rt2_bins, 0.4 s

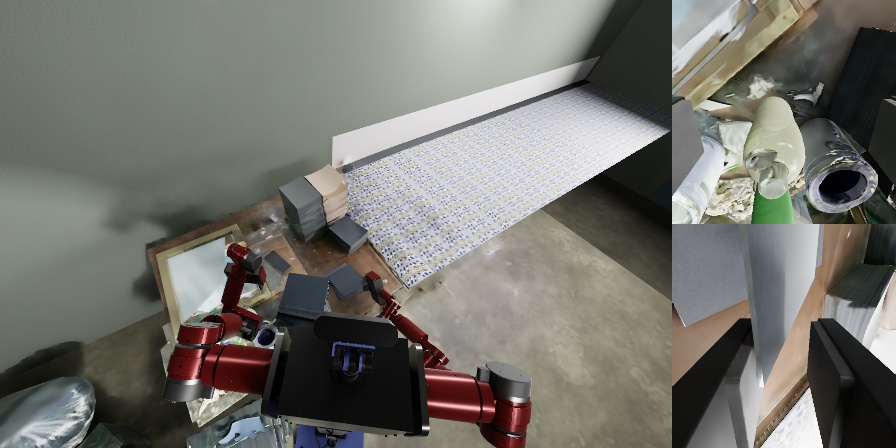R 565 -101 81, 70 39 -60, 48 37 80, 20. L 377 431 268, 0 -3 -100, -1 -100 3, 78. Camera -125 34 1370, 63 4 -77, 11 -99 3

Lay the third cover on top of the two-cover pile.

0 123 125 113 135 136 141 158 128 128 128 128 128 128 4
